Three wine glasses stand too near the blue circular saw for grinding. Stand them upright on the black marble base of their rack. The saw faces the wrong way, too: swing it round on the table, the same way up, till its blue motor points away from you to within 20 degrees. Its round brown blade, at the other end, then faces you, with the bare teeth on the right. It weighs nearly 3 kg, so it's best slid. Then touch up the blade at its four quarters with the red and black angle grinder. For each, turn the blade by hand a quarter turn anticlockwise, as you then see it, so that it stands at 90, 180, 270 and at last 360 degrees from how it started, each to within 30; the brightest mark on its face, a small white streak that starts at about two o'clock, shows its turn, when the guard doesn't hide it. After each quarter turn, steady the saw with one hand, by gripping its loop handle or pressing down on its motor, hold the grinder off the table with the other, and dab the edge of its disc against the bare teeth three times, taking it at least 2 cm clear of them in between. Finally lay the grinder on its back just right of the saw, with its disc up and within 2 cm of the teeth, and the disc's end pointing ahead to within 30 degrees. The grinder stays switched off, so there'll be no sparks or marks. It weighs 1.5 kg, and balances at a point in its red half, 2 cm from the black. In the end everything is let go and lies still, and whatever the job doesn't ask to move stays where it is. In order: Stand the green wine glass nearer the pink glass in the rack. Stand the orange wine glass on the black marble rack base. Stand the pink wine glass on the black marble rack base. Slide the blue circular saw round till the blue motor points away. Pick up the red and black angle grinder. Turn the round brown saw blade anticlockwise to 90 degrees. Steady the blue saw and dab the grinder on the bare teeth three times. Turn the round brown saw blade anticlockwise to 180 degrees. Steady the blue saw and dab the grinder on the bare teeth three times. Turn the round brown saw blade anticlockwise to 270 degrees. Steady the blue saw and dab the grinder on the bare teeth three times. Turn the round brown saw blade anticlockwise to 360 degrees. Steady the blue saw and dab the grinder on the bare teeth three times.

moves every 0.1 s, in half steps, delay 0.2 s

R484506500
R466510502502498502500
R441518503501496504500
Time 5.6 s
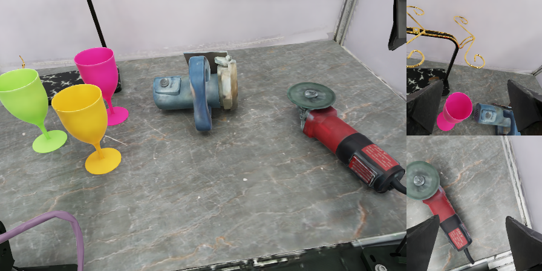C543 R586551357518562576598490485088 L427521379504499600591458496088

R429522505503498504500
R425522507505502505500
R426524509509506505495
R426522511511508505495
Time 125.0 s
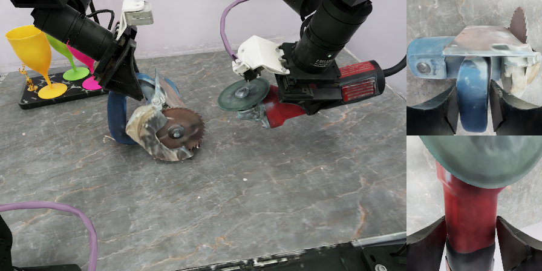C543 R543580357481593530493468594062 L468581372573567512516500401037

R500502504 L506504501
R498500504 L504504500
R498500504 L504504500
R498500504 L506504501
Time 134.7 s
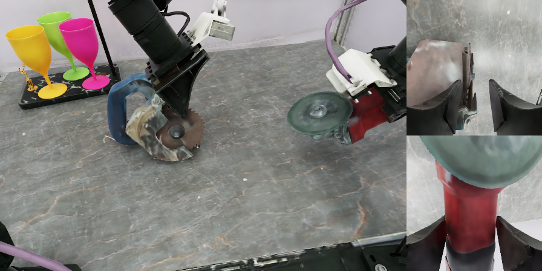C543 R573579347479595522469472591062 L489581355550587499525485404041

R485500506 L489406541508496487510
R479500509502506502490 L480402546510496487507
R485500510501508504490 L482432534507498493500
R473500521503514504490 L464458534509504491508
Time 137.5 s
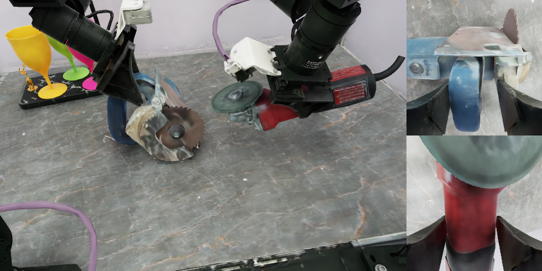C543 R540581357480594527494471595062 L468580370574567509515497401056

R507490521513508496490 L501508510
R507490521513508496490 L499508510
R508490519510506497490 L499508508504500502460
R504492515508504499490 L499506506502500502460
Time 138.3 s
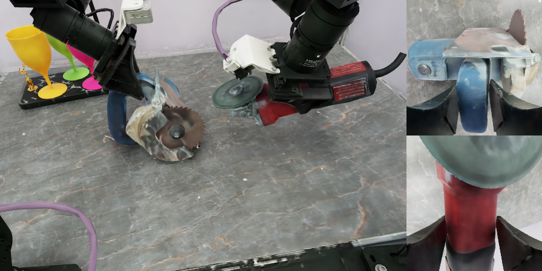C543 R540581360482593532496467594062 L468580372574566512515501401038

L500508498
L500510498
L498510498
L498510498
L498510498
L498510498
L500510498
L500510498
L498510498
L498510498
R496502500500498498490 L498510498
R490504501498496498490 L498510498
R486508502 L500510498
R482512502497494496490 L500510498
R480518502495492493490 L498510498
R480524500493492493490 L498510498
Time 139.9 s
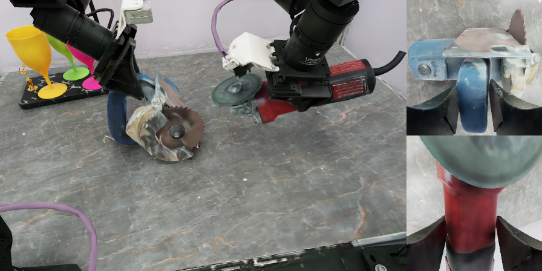C543 R540580360481592533496465594062 L468580372574566512515501401038

R482526500493492493490 L498510498
R482524498493492493490 L498510498
R480522500493492493490 L500510498
R482518500495494493490 L498510498
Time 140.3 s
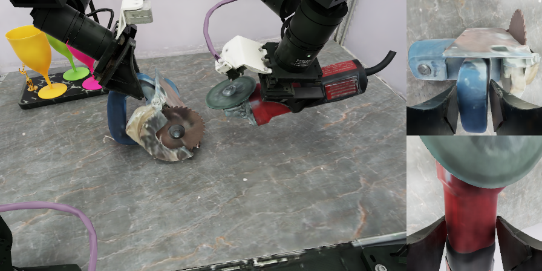C543 R537581361482593531493467594062 L468580372574566512515501401038

R484518498495494493490 L498510498
R486520496495494493490 L498510498
R490520497495494493490 L500510498
R488522497493494493490 L498510498
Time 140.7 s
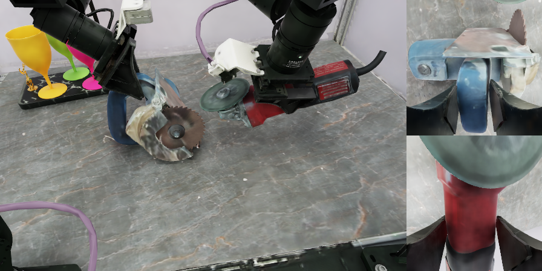C543 R535582361482594530491468594062 L468580372574566512515501401038

R486524498493494493490 L498510498
R488520497495494493490 L498510498
R487522494495494493490 L500510498
R487522494493494493490 L498510498
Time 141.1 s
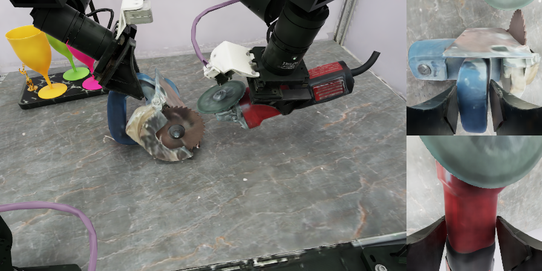C543 R533583362482594529489469595062 L468580372574566512515501401038

R487524492493492493490 L498510498
R500500500500500500490 L498510498
R500500500 L498510498
L500510498
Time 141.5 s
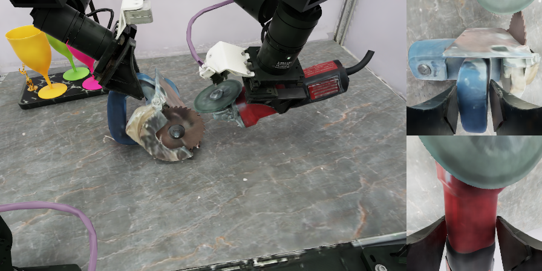C543 R531583363483594529489469594062 L468580372574566512515501401038

R502500496 L500510498
R515494496500502500490 L498510498
R525488493502504502490 L498510498
R533484492502506502490 L498510498
R533482490504506502490 L498510498
R538482489504506502490 L498510498
R536490484 L500510498
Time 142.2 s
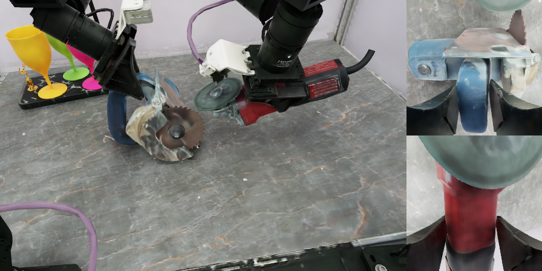C543 R532582364482593531490467594062 L468580372574566512515501401038

R537498480498504500490 L500510498
R539504479496504498490 L498510498
R541508477496504498490 L498510498
R539510475494504497490 L498510498
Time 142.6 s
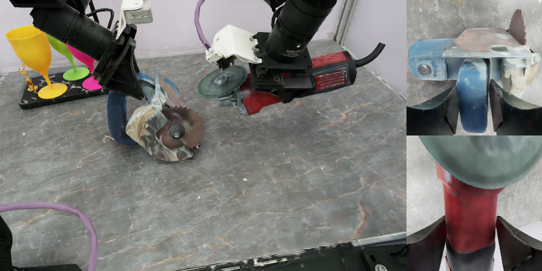C543 R534578365480592535494463593062 L468580372574566512515501401038

R535514474494502497490 L498510498
R527518475494500497490 L500510498
R521520476494500497490 L498510498
R519522476492498497490 L498510498
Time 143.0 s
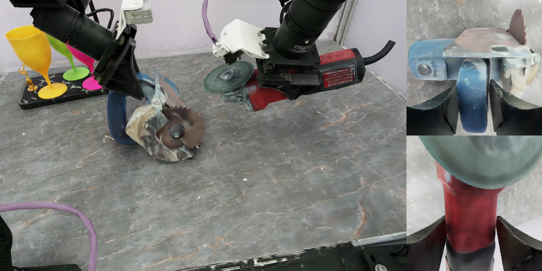C543 R537576365480591536496462593062 L468580372574566512515501401038

R517520478494498497490 L500510498
R517520478494498497490 L498510498
R516518482494498497490 L498510498
R509512489 L498510498
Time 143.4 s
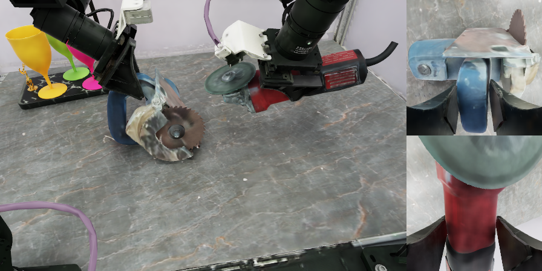C543 R538577364481591536496463593062 L468580372574566512515501401038

R502504496 L498510498
L500510498
R496500500 L498510498
R496500500 L498510498
